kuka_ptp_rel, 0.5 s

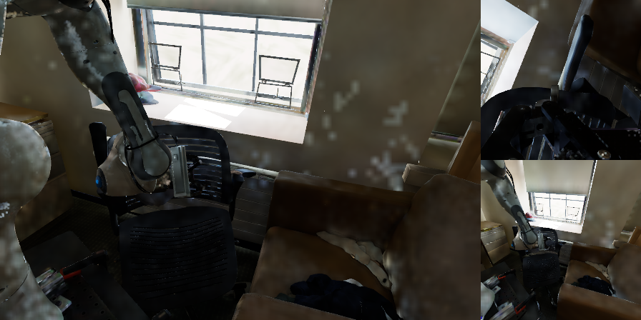R joints 46 39 -18 -133 -140 121 59, 586 145 319, 95 -14 -28, -31 -49 -81, 66. Camera 17 -418 807, 71 53 -47, 62 -78 7

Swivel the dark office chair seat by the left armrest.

PTP_REL {A1 -8.49, A2 6.99, A3 -1.54, A4 8.72, A5 -12.32, A6 -0.10, A7 12.59}
GRIP(65.8)
